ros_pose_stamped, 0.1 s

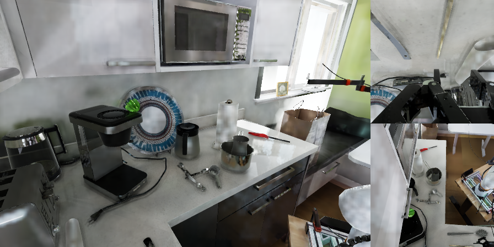R 492 400 112, 66 -37 -65, 51 86 2, 45. Camera 324 530 562, 40 -84 -36, -90 -43 1
pose: {position: {x: 0.4915, y: 0.3999, z: 0.1122}, orientation: {x: 0.243, y: 0.876, z: -0.100, w: 0.404}}
gripper: {position: 0.0449}

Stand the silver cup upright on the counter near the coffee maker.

pose: {position: {x: 0.4843, y: 0.3956, z: 0.1120}, orientation: {x: 0.239, y: 0.881, z: -0.108, w: 0.393}}
gripper: {position: 0.0450}
